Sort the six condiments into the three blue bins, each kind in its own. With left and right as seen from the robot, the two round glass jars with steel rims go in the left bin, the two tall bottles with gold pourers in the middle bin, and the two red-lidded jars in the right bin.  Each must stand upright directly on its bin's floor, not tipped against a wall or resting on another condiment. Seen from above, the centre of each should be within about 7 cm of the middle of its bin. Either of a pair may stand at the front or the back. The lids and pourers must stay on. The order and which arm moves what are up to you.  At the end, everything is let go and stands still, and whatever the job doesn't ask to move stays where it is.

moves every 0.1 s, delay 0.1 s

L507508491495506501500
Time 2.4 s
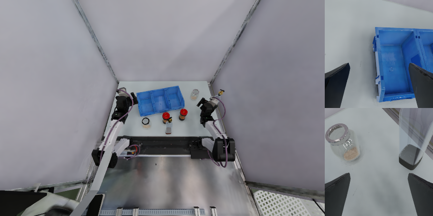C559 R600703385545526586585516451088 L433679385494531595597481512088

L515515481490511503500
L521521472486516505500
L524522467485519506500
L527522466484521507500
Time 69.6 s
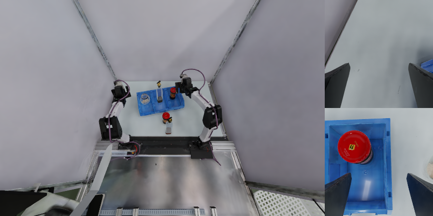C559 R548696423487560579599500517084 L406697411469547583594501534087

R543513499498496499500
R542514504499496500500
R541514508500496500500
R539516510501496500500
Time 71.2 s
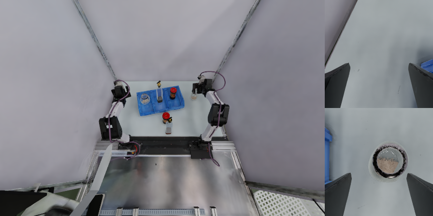C559 R586705428485561578598500519084 L406697411469547583594501534087

R511507513
R511508513
R509508512
R506508511
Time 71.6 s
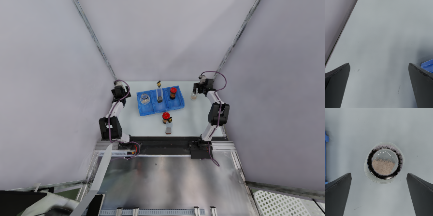C559 R588706429485561578598500519084 L406697411469547583594501534087

R504507510
R504506509
R504507509
R504507509
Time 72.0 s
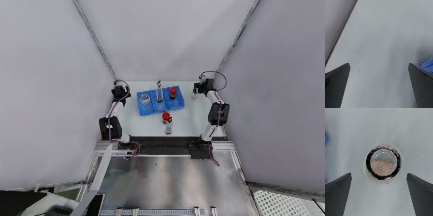C559 R588706430484560578598500520084 L406697411469547583594501534087

R504507508
R502504505
R501500502
R500497501
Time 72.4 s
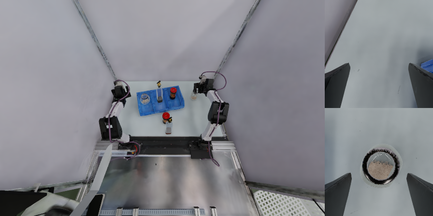C559 R589708432484561578598501520084 L406697411469547583594501534087

R500497501
hold
hold
hold
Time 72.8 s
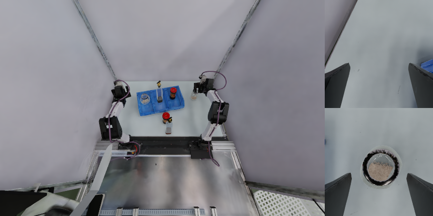C559 R589707432484560578598500520084 L406697411469547583594501534087

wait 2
R500511503
R500519506
R500525508
R499525505
R499525503
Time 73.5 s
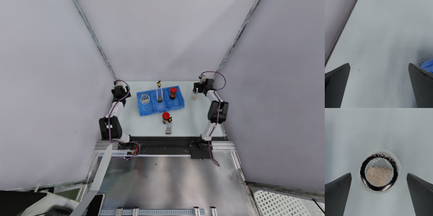C559 R590710435484559579598500520084 L406697411469547583594501534087

R498523501
R498524501
R498526499497500500500
R497527498496500500500
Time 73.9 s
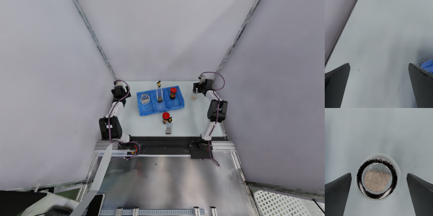C559 R590712437484558580598499520084 L406697411469547583594501534087

R497526497496500500500
R497526496496500500500
R497525496496500500500
R496523495496500500500
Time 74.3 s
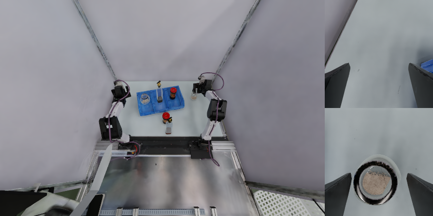C559 R590715438484558580598499520084 L406697411469547583594501534087

R496522493496500500500
R496520492496500500500
R496520492495500500500
R496520491495500500500
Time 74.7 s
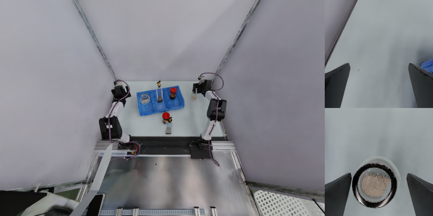C559 R590715439484557581598499520084 L406697411469547583594501534087

R496520491495500500500
R496519492495500500500
R498513495496500500500
R500505498
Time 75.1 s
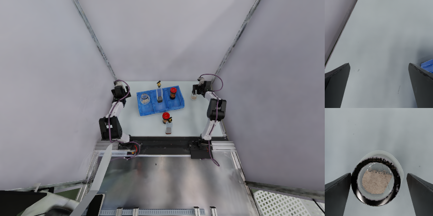C559 R590720437484560578598500520084 L406697411469547583594501534087

hold
hold
hold
hold
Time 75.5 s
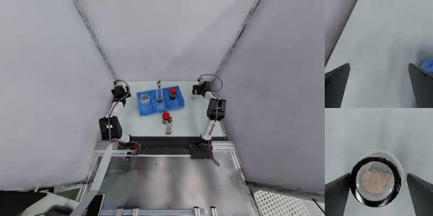C559 R590720437484560578598500520084 L406697411469547583594501534087

hold
hold
hold
hold
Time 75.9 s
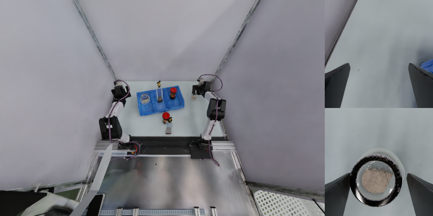C559 R590721436484561577598500520084 L406697411469547583594501534087

R500498501
R500497501
R500497501
R500497501
R500497501
R500497501
R500497501
R500497501
R500497501501500500460
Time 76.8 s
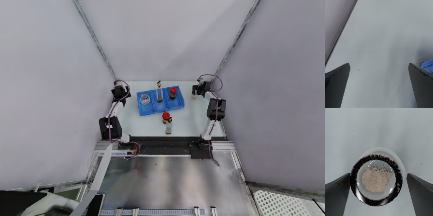C559 R590721436484561577598501520084 L406697411469547583594501534087

R500497501501500500460
R500497501501500500460
R500498501501501500460
R501498501501501500460
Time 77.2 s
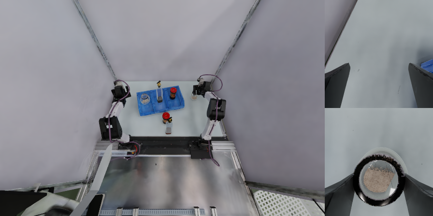C559 R590721436484561577598500520069 L406697411469547583594501534087

R500498501501501500460
R500477506506500500490
R500456511510500499490
R494434506510499499490
R489412501510498499490
R489415503511498499490
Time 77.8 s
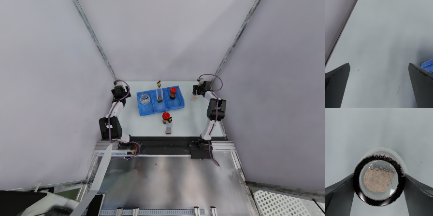C559 R589717435484563576598500520069 L406697411469547583594501534087

R492428505512498500490
R484437494509497500490
R474443481504496501490
R465445475503494501490
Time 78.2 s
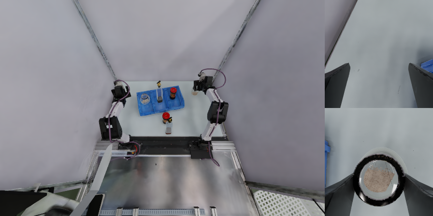C559 R584701432482561578597499523069 L406697411469547583594501534087

R460438475506494501490
R462438477509494501490
R476450485509497501490
R477461484507498502490
